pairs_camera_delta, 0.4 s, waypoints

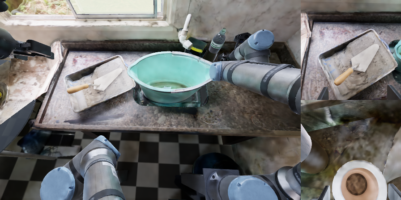R 456 -215 832, 14 3 99, 96 23 -14, 87. L -353 -139 456, 6 -4 100, 100 -1 -6, 87. Camera 743, -3 -44 -90

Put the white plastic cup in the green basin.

R: position x=+2 y=-1 z=+10 rotation rx=-0.1 ry=-0.1 rz=-0.1 grip=-24
